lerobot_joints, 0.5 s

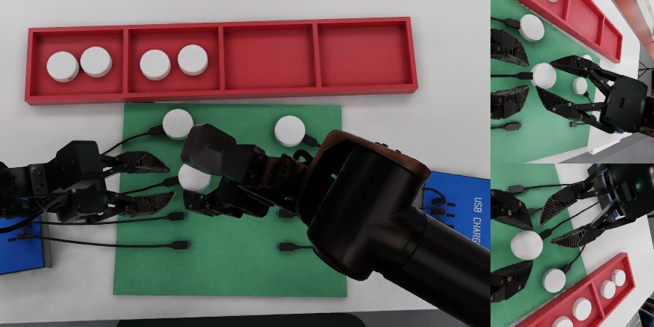R joints -49 -25 65 -98 -37 56 16, 452 75 51, 21 58 -79, 94 -34 0, 48. L joints -34 56 -54 -100 30 21 -40, 441 118 53, 19 -72 -67, -97 -26 0, 30. Camera 298 4 842, 21 -1 -98, 1 -100 1
{"right_j1.pos": -49.0, "right_j2.pos": -25.0, "right_j3.pos": 64.6, "right_j4.pos": -98.2, "right_j5.pos": -37.2, "right_j6.pos": 56.4, "right_j7.pos": 16.0, "right_grip.pos": 51, "left_j1.pos": -34.1, "left_j2.pos": 56.0, "left_j3.pos": -54.4, "left_j4.pos": -100.1, "left_j5.pos": 29.6, "left_j6.pos": 20.9, "left_j7.pos": -40.0, "left_grip.pos": 32}

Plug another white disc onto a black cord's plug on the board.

{"right_j1.pos": -54.1, "right_j2.pos": -19.6, "right_j3.pos": 70.8, "right_j4.pos": -86.6, "right_j5.pos": -31.3, "right_j6.pos": 48.2, "right_j7.pos": 25.9, "right_grip.pos": 36, "left_j1.pos": -35.4, "left_j2.pos": 60.5, "left_j3.pos": -51.5, "left_j4.pos": -101.2, "left_j5.pos": 32.8, "left_j6.pos": 23.8, "left_j7.pos": -41.1, "left_grip.pos": 65}
